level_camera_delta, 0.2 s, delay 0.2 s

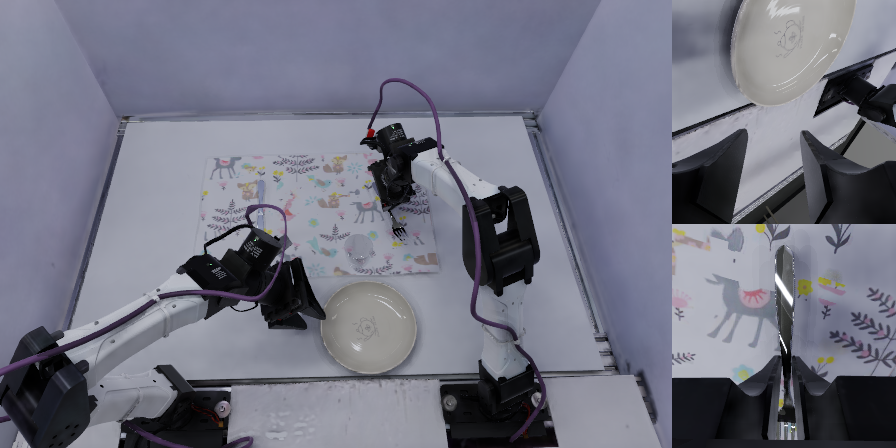R 125 900 603, -15 92 36, 95 3 31, 8. L -42 830 303, 62 78 12, 76 -63 17, 46. Camera 949, 1 85 52, 100 -1 0

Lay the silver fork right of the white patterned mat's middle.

R475504530504531499492 L500500500500500500501
